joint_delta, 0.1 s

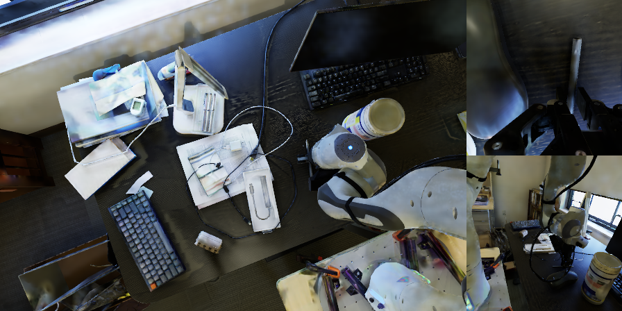R joints -4 27 8 -141 -15 167 35, 463 56 18, 0 0 -100, 27 96 0, 20. Camera 498 333 1048, 8 -3 -100, -39 -92 0

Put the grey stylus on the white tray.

R506512496509500505511499
